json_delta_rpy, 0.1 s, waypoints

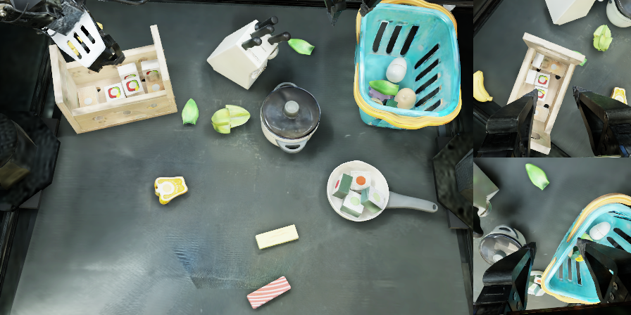R 254 -175 175, 0 4 -100, 40 -92 -4, 53. L 140 235 202, 32 -38 -87, -75 -66 1, 45. Camera -298 15 826, 37 0 -93, 4 -100 2

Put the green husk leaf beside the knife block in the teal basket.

{"right": {"position": {"x": 38.5, "y": 36.4, "z": -91.9}, "rotation": {"roll": 1.5, "pitch": -6.8, "yaw": 40.7}, "grip": 0.88}, "left": {"position": {"x": -0.5, "y": -0.2, "z": 0.0}, "rotation": {"roll": 0.0, "pitch": -0.1, "yaw": 0.1}, "grip": 0.74}}
